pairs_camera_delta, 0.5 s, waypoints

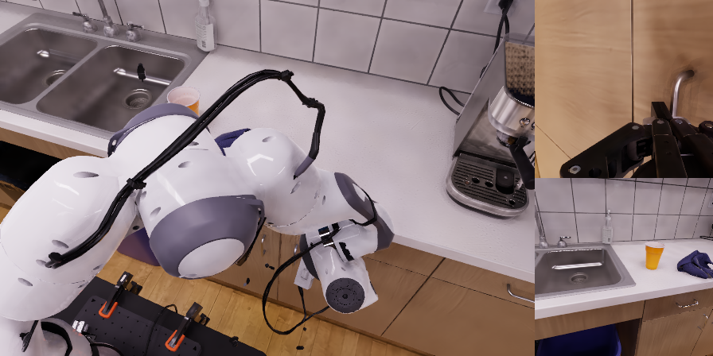R 213 198 975, 22 -3 98, 25 -96 -9, 0. Camera 942, 0 -64 -77

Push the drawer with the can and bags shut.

position x=+9 y=-11 z=+15 rotation rx=+1.7 ry=+0.9 rz=-0.7 grip=-1
